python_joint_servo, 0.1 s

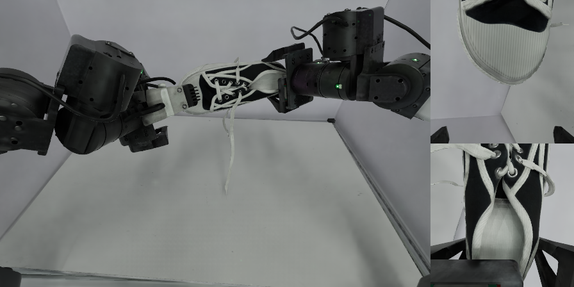R joints 41 86 89 -23 10 90, 373 -113 388, 80 49 -35, 27 22 94, 76. L joints -64 79 83 -38 -48 43, 275 129 374, 92 -17 -36, -40 -27 -88, 92. Camera -89 3 594, 75 1 -66, 2 -100 1
right.servo_j([0.720, 1.505, 1.552, -0.400, 0.169, 1.578])
right.gripper.move(0.076)
left.servo_j([-1.115, 1.379, 1.454, -0.664, -0.842, 0.749])
left.gripper.move(0.092)

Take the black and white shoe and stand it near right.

right.servo_j([0.723, 1.508, 1.524, -0.457, 0.129, 1.416])
right.gripper.move(0.036)
left.servo_j([-1.055, 1.300, 1.361, -0.816, -0.547, 0.666])
left.gripper.move(0.093)
